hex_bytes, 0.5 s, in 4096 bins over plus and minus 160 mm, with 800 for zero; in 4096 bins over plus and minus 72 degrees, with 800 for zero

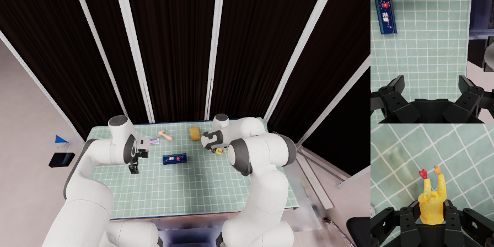R 190 1065 669, 1 100 0, -50 0 -87, 30. L -250 823 433, 1 100 -2, 3 -2 -100, 85. Camera 1125, -1 76 65, 100 2 0

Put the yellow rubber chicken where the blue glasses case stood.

91AAD97A1800800800FFC800800800800800800000
